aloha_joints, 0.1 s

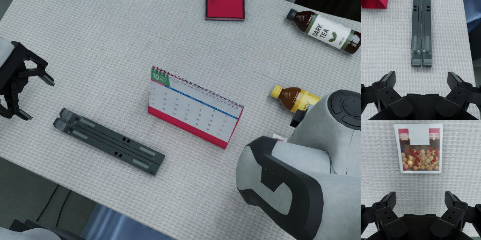R joints -1 0 14 -156 2 151 -33, 366 -166 88, -10 0 -100, -1 -100 0, 81. L joints 16 1 19 -152 -30 132 107, 312 397 98, -1 -46 -89, -100 3 0, 85. Camera 128 -34 885, 32 14 -94, 41 -91 0
[0.282, 0.020, 0.340, -2.660, -0.521, 2.305, 1.863, 1.00, -0.025, 0.007, 0.249, -2.726, 0.030, 2.634, -0.580, 0.95]

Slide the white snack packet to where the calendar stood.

[0.282, 0.020, 0.340, -2.660, -0.521, 2.305, 1.863, 1.00, -0.025, -0.086, 0.254, -2.722, 0.081, 2.532, -0.619, 1.00]
